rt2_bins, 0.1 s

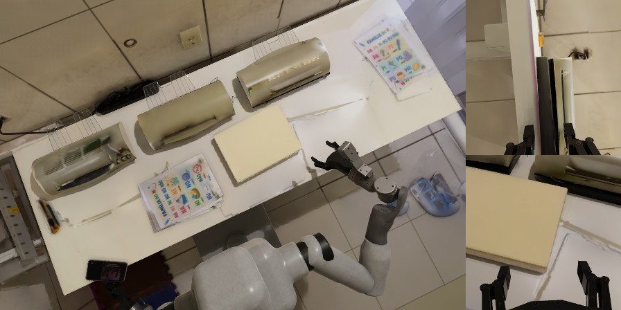R 257 -440 213, 76 28 -58, 36 -93 2, 72. L 152 506 9, 95 30 0, 0 -1 100, 32. Camera 224 -78 1301, 14 -6 -99, -42 -91 0

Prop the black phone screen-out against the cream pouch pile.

0 128 128 128 128 128 128 0 128 128 128 128 127 128 255
